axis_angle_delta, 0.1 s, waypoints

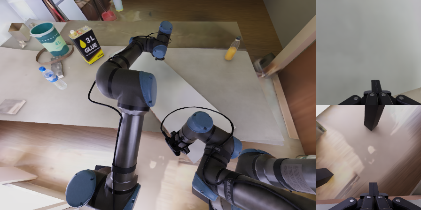R 213 -51 55, -10 23 -97, 76 65 7, 1. L 874 119 80, 26 27 -93, 71 60 38, 1. Camera 72 -6 758, 49 9 -87, 10 -99 -5

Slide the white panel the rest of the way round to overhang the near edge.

right position: 0.0 0.0 0.0; rotation: 0.50 -0.74 0.45 0.2; gripper: 0.0
left position: 2.6 -7.3 -2.5; rotation: 0.49 -0.87 0.01 2.3; gripper: 0.0
